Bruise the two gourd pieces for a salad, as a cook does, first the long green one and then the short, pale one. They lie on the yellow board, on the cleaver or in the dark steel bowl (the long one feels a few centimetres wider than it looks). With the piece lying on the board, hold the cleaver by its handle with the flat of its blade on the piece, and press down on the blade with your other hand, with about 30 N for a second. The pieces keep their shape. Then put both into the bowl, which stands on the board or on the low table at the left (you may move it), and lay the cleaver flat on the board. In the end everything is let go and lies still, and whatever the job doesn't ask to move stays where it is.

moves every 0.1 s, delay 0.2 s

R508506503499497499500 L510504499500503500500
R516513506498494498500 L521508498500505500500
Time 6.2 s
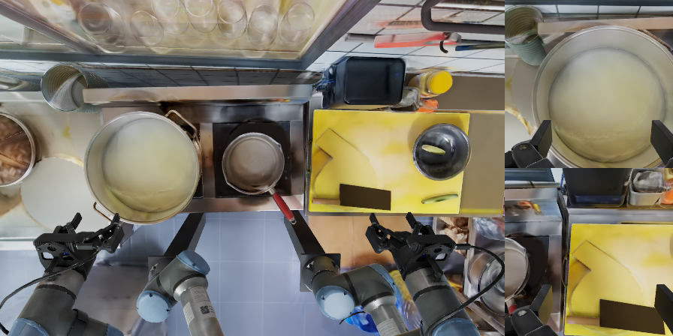C598 R591683197498586552600502501087 L411687196501587549600500499088

R524519508497491497500 L539515496500510501500
R524520508497490497500 L550519495499512501500
R530524510496488497494 L562524493499516501495
R535528513495487496494 L566526493499517501495
R541533515494485495492 L569527493499518501493
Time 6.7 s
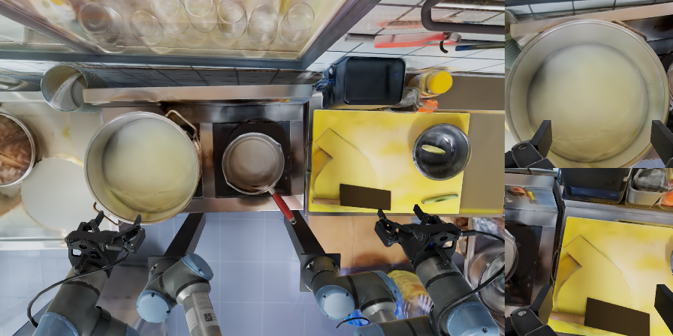C598 R601690200494588547599498515087 L429694194508588547599500484088

R542534515494484495500 L570527493499517501500
R544533515494483495494 L570527492499517501495
R544533515494483495500 L570528492499517501500
R544533516495483495494 L569528493499518501495
R544534516495483496500 L570528493499518501500
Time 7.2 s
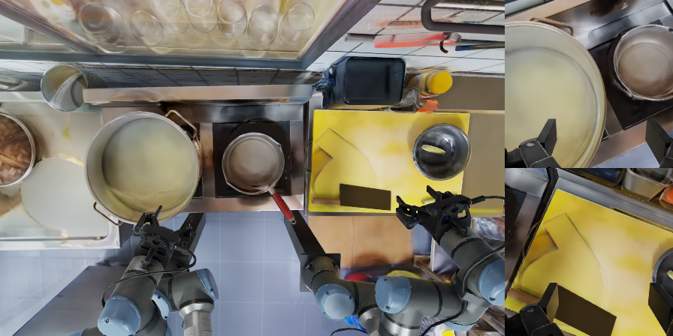C598 R620706207491593536591494540075 L461706191519589542590502457078

R544534516495483495495 L570528492499518501500
R544534515494483495500 L570528492499517502500
R544534515494483495494 L569529492499517502495
R544534515494483495500 L569529492499517501495
R544534515494483495494 L569528492498518501493
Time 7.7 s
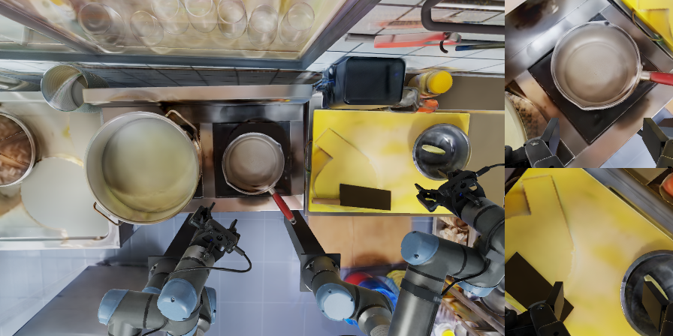C598 R640722214489596525577492564070 L493719187528590535574503433076

R544534515494483495500 L570528492498518501500
R545534515494483495494 L571527493499518501500
R545535515494483495500 L570528493500517501500
R544535514493481494493 L570527493499517501500
R543536514492479494500 L570527492499518501500
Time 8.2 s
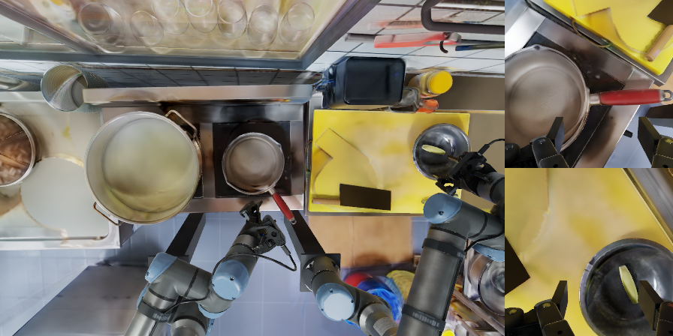C598 R658736220491599515558493581062 L522731184534591525555502416069

R539535513493481494494 L570527492499518501493
R536534512494484495500 L570527492499518501493
R529529509496489496500 L570528493499518501491
R525526508497491498500 L570529492499519501500
R516521506499495499500 L568531492499521501495
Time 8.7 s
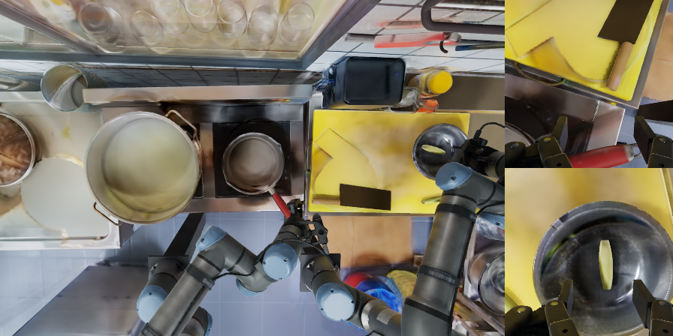C598 R678753227498600502530499595055 L557744180538592512527501404062

R511517504499496499500 L567532492499523502500
R505509502 L556534493499518502500
R502505500 L547534494499513501500
L527528496499507500500
L516522498500506500500
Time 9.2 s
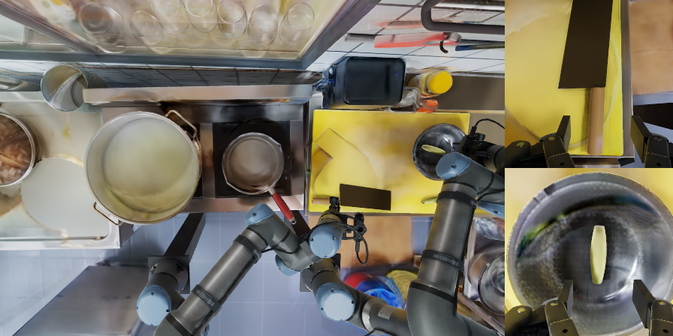C598 R682759228500600500525500597055 L585759177538593499497500400057

L505512500
L503506500
hold
hold
hold
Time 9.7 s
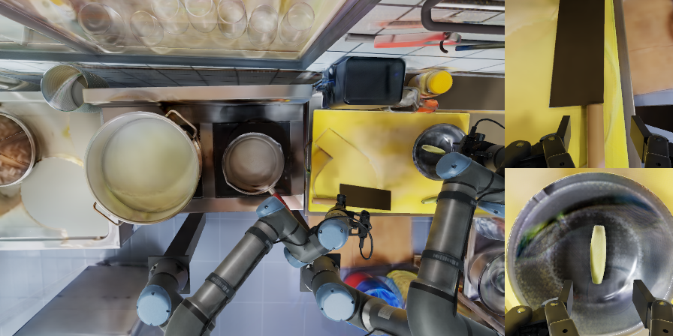C598 R682760228500600500525500597055 L589764177538593497492500400057

R500508500 L500510501
R500516500 L500519501
R499531500 L499534502
R498539500500501500500 L499541502
R498543500 L499541502
R498541500 L499535501
R499535500 L499526500
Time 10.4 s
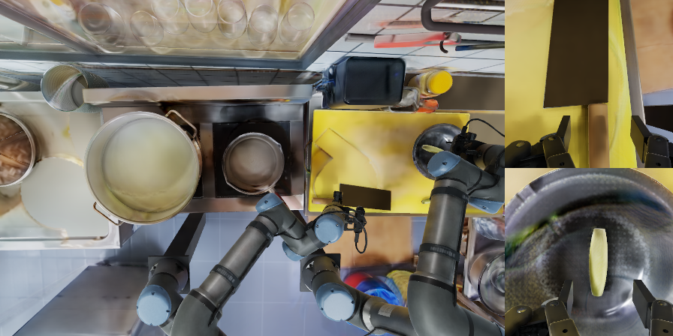C598 R682773228500600500526500597055 L589778177538593497492500400057

R499531500 L499522500
R499523500 L499511500499500500460
R499519499 L499505500499500500460
R499510499500501500460 L499500500500500500460
R500504499500501500460 L500499500500500500460
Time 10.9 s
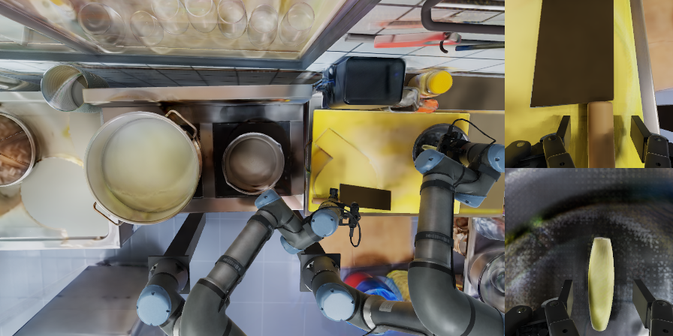C598 R682785229500600500526500597055 L589786177538593497492500400040

R500500500500501500460 L500499500500500500475
R500499500500500500463 L500499500500500500475
R500499500500500500477 L500499500500500500475
R500500500500500500481
R500500500500500500481
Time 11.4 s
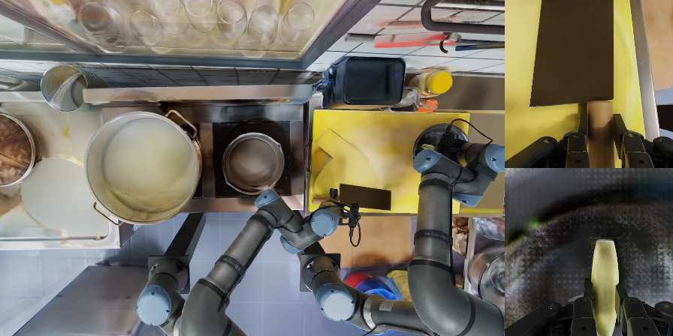C598 R682787229500600500527500596019 L589786177538593497492500400025

R500499500500500500481
R500489500
R500479500
R495461499500499500490
R490452499500498500490
R468453497500496500490
R451461495500495500490
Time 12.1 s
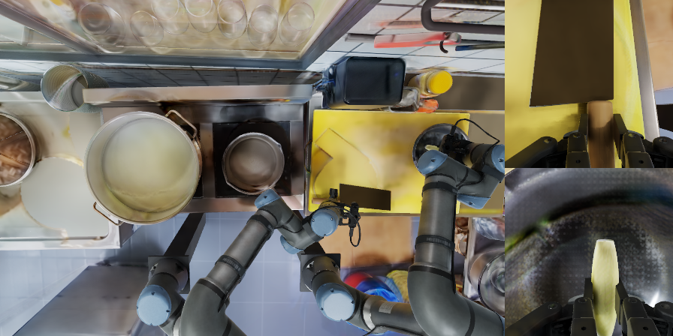C598 R680775228500600500526500597019 L589786177537593497492500400025

R434476492500494500490
R432486492500495500490
R428497492501495500490
R429500492501495500490
R431511492501495500490
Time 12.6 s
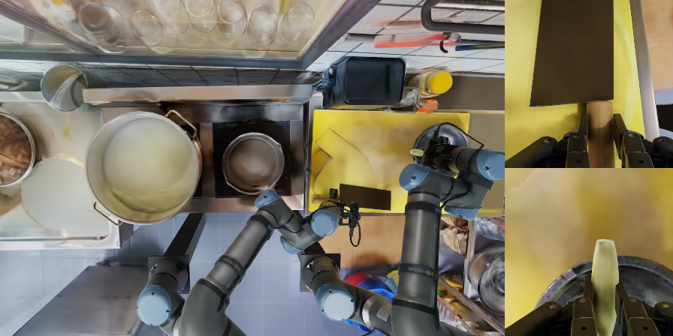C598 R653765225500600500518500598019 L589786177537593497492500400025

R433519493500495500490
R447533494500495500490
R461540495500495500490
R482540497500497500490
R491534498
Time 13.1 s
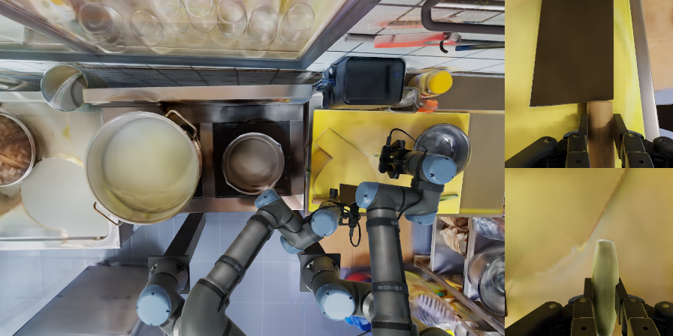C598 R627773222500600500510500599019 L589786177537593497492500400025

R499525499
R499520499
R500511500
R500505499
hold
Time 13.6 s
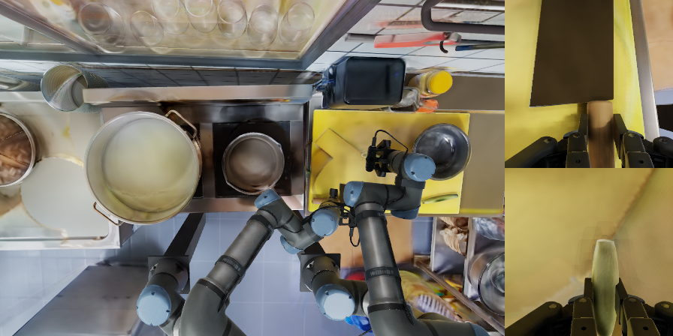C598 R624787222500600500509500600019 L589786177537593497492500400025

hold
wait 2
R500500500500499500520
R500500500500499500520
R500500500500500500520
R500499500500500500512
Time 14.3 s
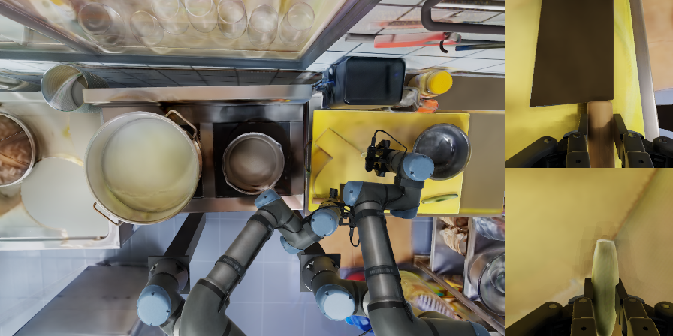C598 R624787222500600500508500600028 L589786177538593497492500400025

R500488500 L502491500
R500477500 L505482500501499500490
R506460497500499502495 L522477498502498500490
R513451493500497504495 L537479496503498500490
R532453481500495508488 L553486495504497500490
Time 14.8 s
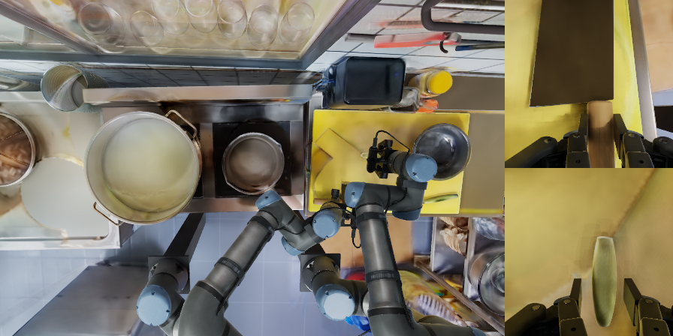C598 R624780221499600500507500600039 L591781177538593498493501400025

R547462471500494509493 L556495495505496501490
R560478463500494510487 L559500495505496501490
R561486463500494509493 L558502495504497501490
R563495462499494508488 L558504494503497500490
R563499461499495508494 L559505494504497500490
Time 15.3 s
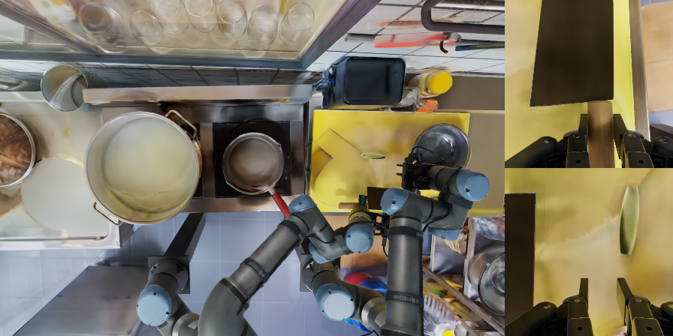C598 R645764208486599499498501600021 L617775176538592508498509400025

R563501461499495508489 L559507494504497501490
R564502461500495508494 L559508495505496501490
R563508462500494509486 L558511495504496501490
R562514462499494510491 L556512495505496500490
R552525468499494509491 L547517495503498501490
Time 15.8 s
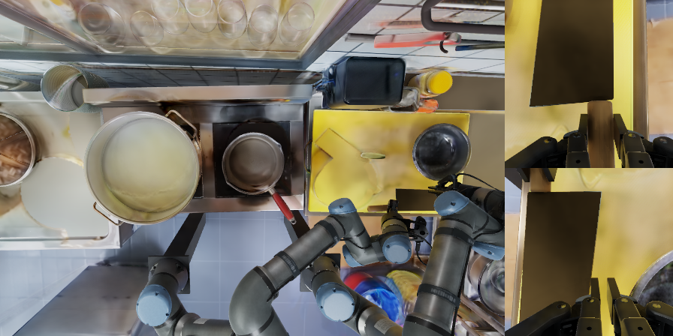C598 R675765190474596497490501599009 L645776174537591517504516401025

R542533473499495507500 L536520496502498501490
R524535484500496505500 L518522497
R513531492500498504500 L507521498
R503521499 L499515499
R501514500 L499510499
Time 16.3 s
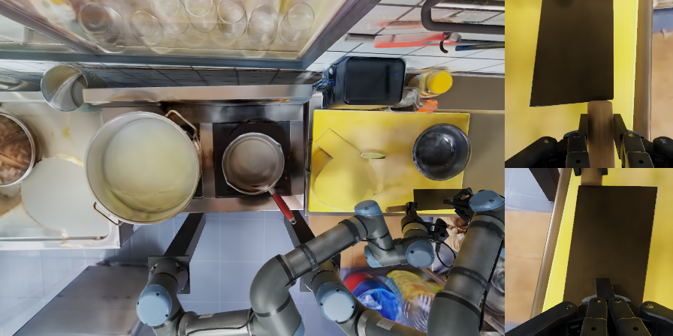C598 R691776180464593493482500598000 L660781173537591521507520402025

R500509500 L499506499
R499509500 L499506499
R499506500 L499505499
R499503500 L499505499
L499504499
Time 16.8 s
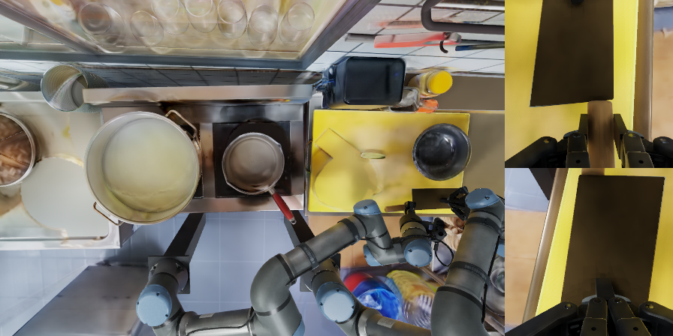C598 R692782180463593494482500598000 L660784173537591521507520402025

L500503500
L500502500
hold
hold
hold
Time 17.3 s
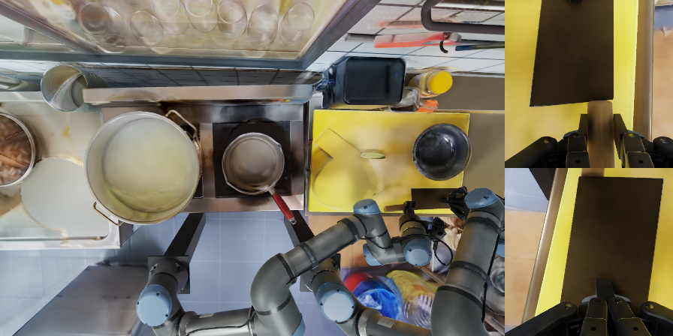C598 R692782180463593494482500598000 L659785172536591520507519402025

R500502500
R500503500
R500503500
R500504499
R500503499
R500503499
R500500500
R500500500
R499495499
R499490499
R500491499
R501494500
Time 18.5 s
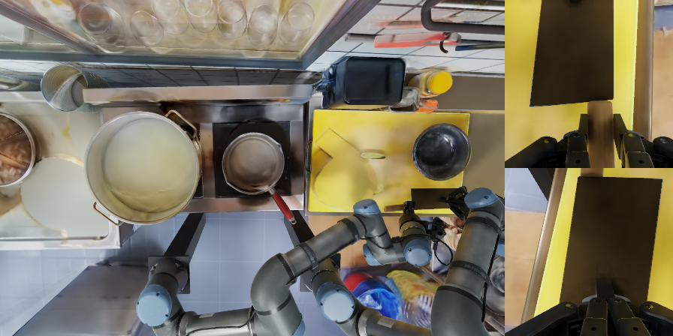C598 R691782180463593493482500598000 L659785172536591520507519402025

R501498500
R501498500
R501501500
R501503500
R501504500
R500504500
R500503500
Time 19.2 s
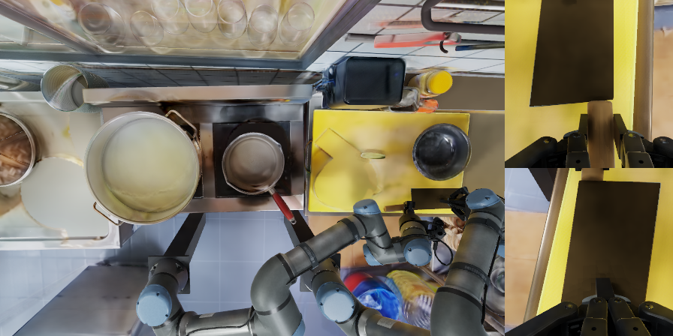C598 R691781180463593494482500598000 L659785172536591520507519402025

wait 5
R500501500
hold
hold
hold
hold
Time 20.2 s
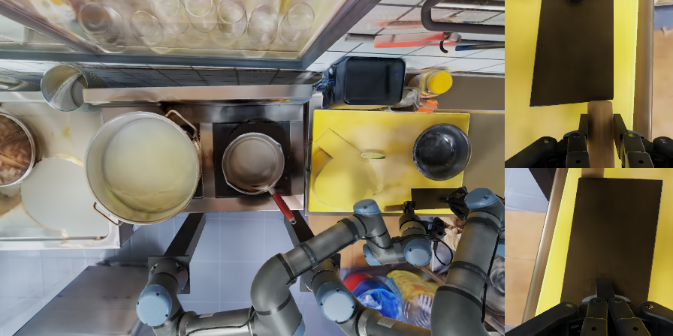C598 R692783180463593494482500598000 L659785172536591520507519402025

R500501500
hold
hold
hold
hold
hold
R500501500
hold
hold
hold
hold
hold
R500502500
R500502500
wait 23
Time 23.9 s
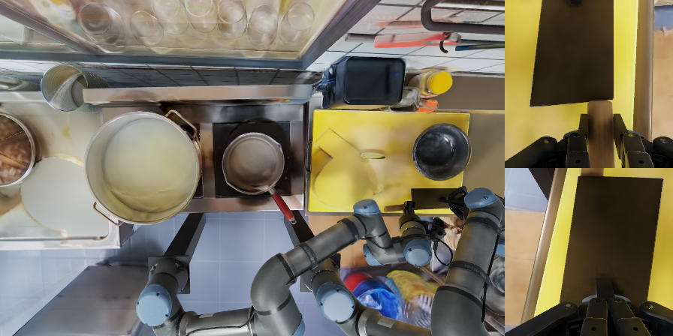C598 R692783180463593494482500598000 L659785172536591520507519402025

hold
hold
hold
hold
hold
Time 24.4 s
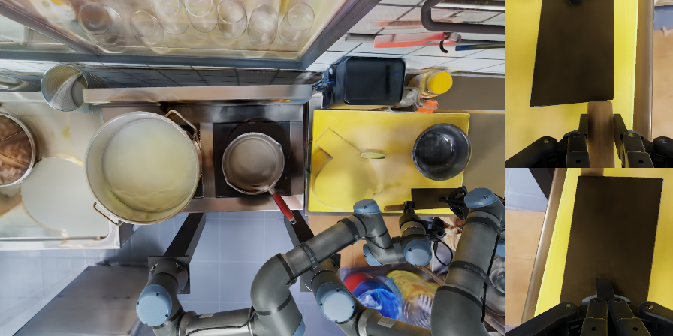C598 R692783180463593494482500598000 L659785172536591520507519402025

R500489499
R500476499
R494457503500497500500 L498491500
R490447508501494500500 L496481500
R472453518501491500500 L478477501
R460464525501490499500 L462480504
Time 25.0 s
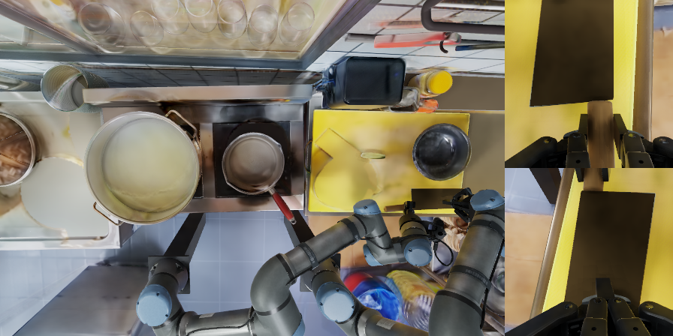C598 R689771181463593492479500598000 L659782172536591520506519402025

R447482532500491499500 L443488506501499500490
R445490533500492500500 L437492506
R443498534500493500500 L430497506
R444497534501492500500 L431496507
R444498534500492500500 L432497509500499499490
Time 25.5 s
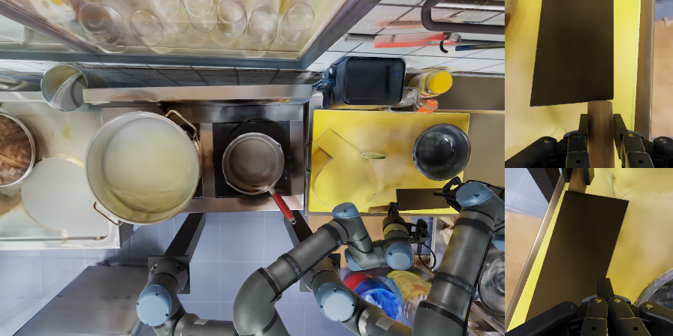C598 R667762194465593487465500594000 L635777174536591521507520402025

R444498534500492500500 L432498510
R443498534500493500500 L437498523500492499490
R443498534501493500500 L442499534500486500490
R444503533501492500500 L460501549500477500490
R445508532500491500500 L473503555500474500490
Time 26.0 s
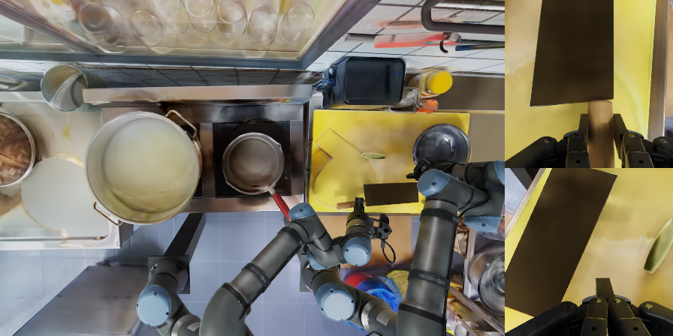C598 R641762210466593483454500589000 L605776182534591524516520403025

R456524526500491500500 L487511546500475500490
R466537521500491500500 L490522533500479500490
R483538511500493500500 L496524514500488500490
R491531505500495500500 L498520507500494500490
R499520500 L500511500
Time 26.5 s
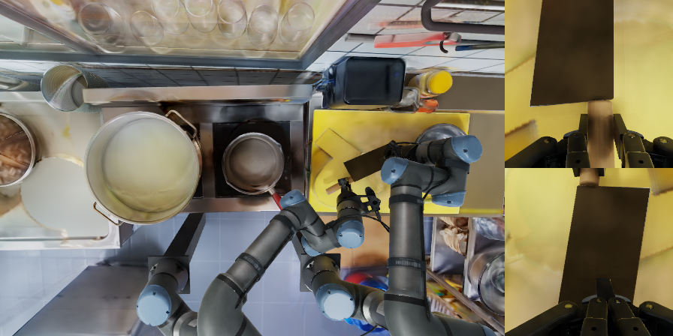C598 R623774221469593478442500582000 L597781200524590535548520415025

R499513500 L500507500
R500508500 L500503500
R500507500 L500503500
R500505500 L500503499
R500501501 L500503499
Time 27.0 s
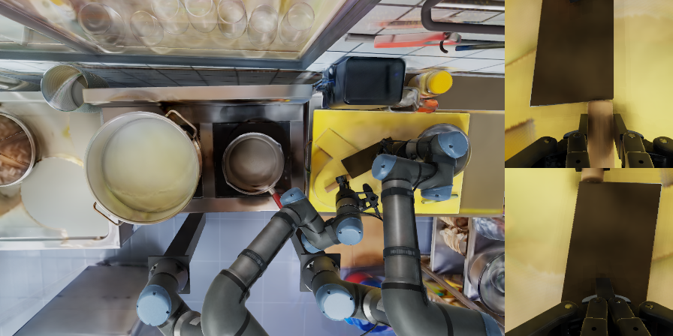C598 R622780221470593478441500581000 L597783200524591535549520415025

R500500501 L500502500
hold
hold
hold
hold
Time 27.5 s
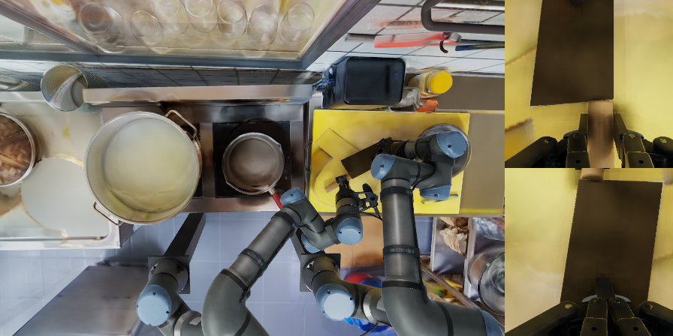C598 R622781221470593478441500581000 L597784200524591535549520415025

hold
hold
R500501500
R500502500
R500503500
R500503499
R500503499
R500502499
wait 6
R500502499
R500502499
R500502499
R500502499
R500502499
R500502499
R500502499
R500502499
R500502499
R500502499
R500502499
R500503499
R500503499
R500503499
R500503498
R500503498
R500502498
R500502498
R500502498
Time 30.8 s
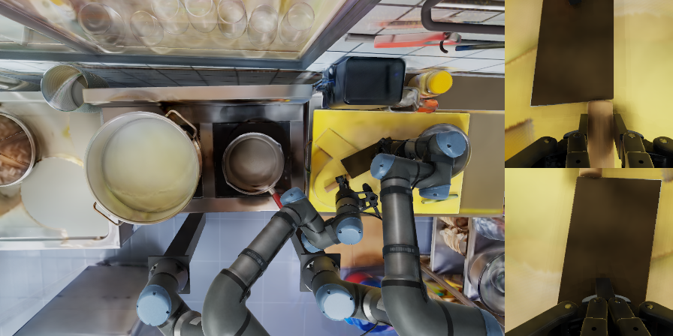C598 R622782221470593478441499581000 L597784200524591535549520415025

R500502498
R500502498
R500502498
R500502498
R500502498
R500502498
R500502498
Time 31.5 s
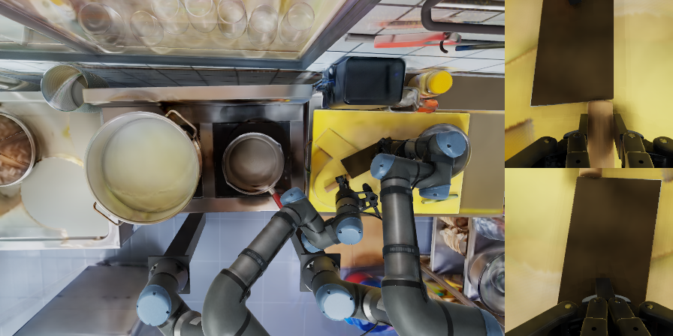C598 R622782221470593478441499581000 L597784200524591535549520415025

R500502498
R500502498
R500502498
R500502498
R500489498
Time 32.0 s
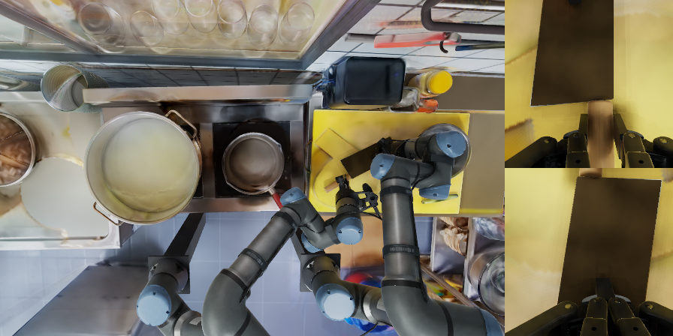C598 R622782221470593478441499581000 L597784200524591535549520415025

R500476498
R506457496501503498514
R512447494502506495509
R533450482504509492523 L500493498499502500490
R548459472504511491511 L499486496498503499490
R562477462504512491527 L497482487496507499490
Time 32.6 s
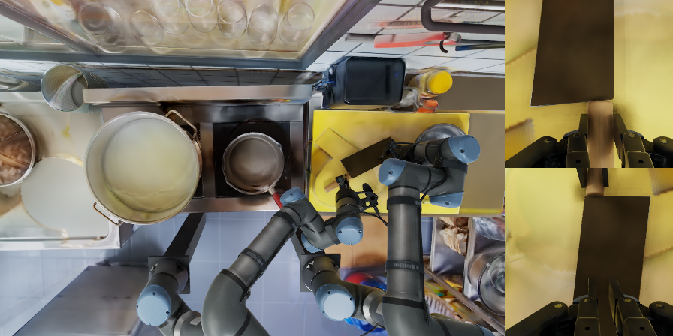C598 R626764219473595481446501584010 L597784200524591535548520415025

R564487461504511491515 L495483479494509498490
R566498460504510492523 L493490468492512497490
R565501460504509492511 L492494465492513497490
R566504460503509493520 L492504465492514497490
R566504460503509492511 L493509470492513497490
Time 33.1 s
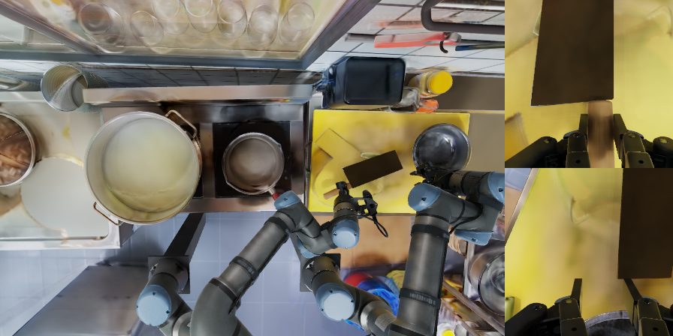C598 R656759201484598491461502592048 L595778189531593521535509407025

R566505460504510492524 L495517480494510497490
R565507460504511491514 L497518489495508498490
R557510464503509493519 L499516497498504499490
R550512469502508494507 L499514499
R532514479502504497505 L500510500
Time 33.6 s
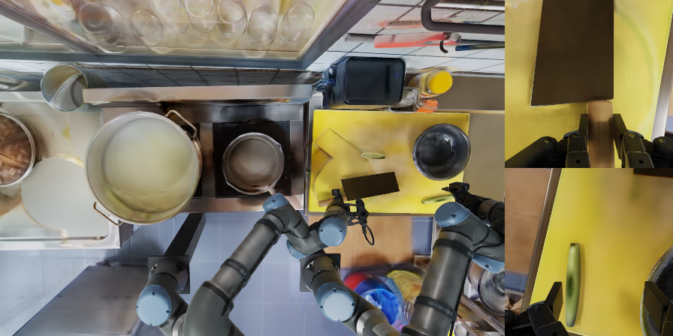C598 R686761183496600498476501597073 L593783181537593507520500402025

R521515486501503498500 L500508499
R507510494 L500505499
R503505497 L499504499
L499503499
L499503499
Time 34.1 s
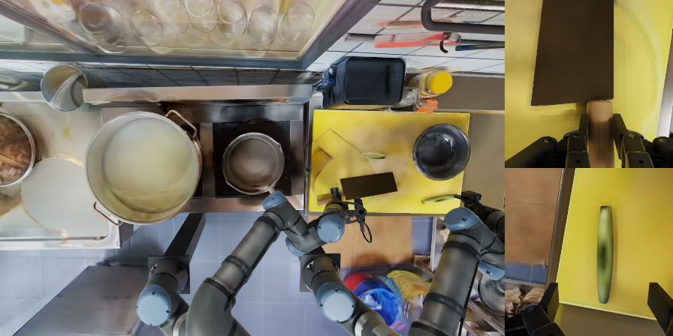C598 R695766178500600500481500598078 L593785181537592508521500402025

L499502500
L499502499
L500502500
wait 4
R500509500 L500500500500500500525
R499519500 L500500500500500500525
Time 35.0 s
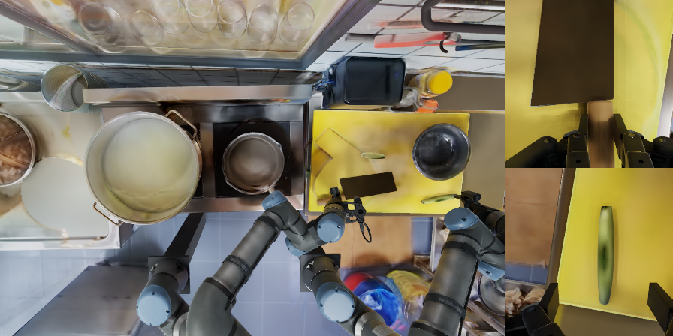C598 R695766177499600500481500598078 L593786181537593508521500402025

R498533499 L500500500500500500525
R498540499 L500500500500500500518
R499540500 L500488500
R499535501 L500477500
R499527501 L487460500
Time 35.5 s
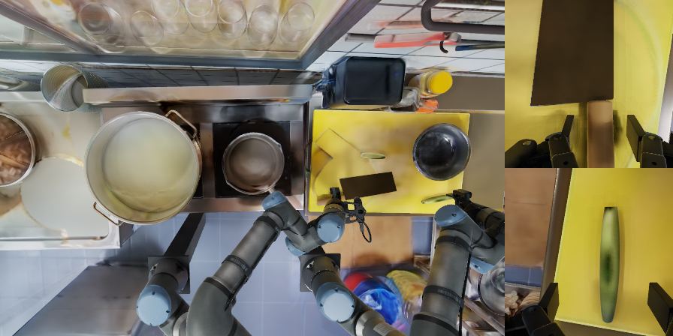C598 R695777177500600500481500598078 L593786181537593508521500402050

R499522500 L474452500
R500511500500500500460 L456446501
R500504500500500500460 L448447501
R500500500500500500460 L441449501
R500500500500500500460 L440451500
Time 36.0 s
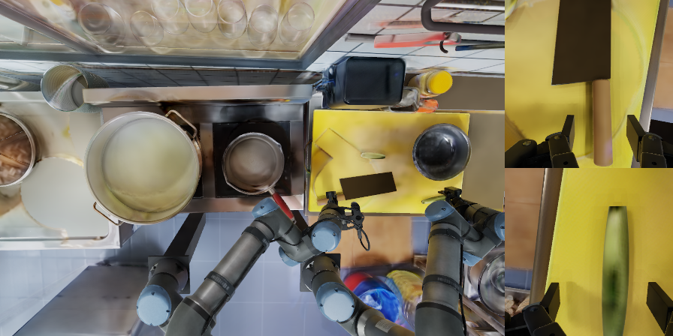C598 R694787177500600500481500598061 L580765181537593507521500402050

R500500500500500500460 L439453500
R500500500500500500460 L439453501
R500500500500500500460 L438453501
R500500500500500500460 L439453501
L445458500
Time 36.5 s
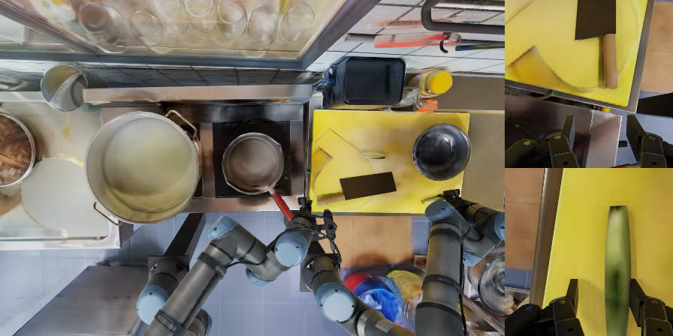C598 R694787177500600500481500598045 L552744181537593507521500402050

L453464500
L467475500
L476482500
L489492499
L495496499
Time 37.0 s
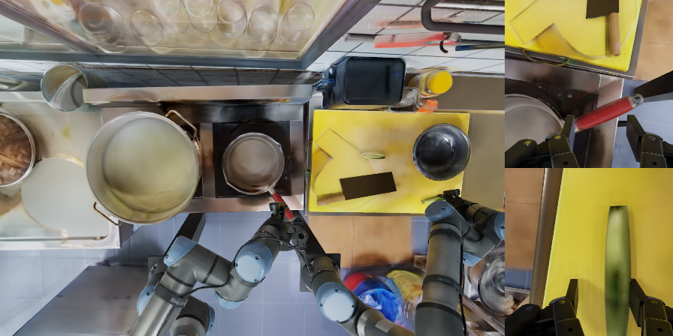C598 R694787177500600500481500598045 L533729181537593508521500402050

hold
hold
R500488500
R499477501
R499457507
R497447513
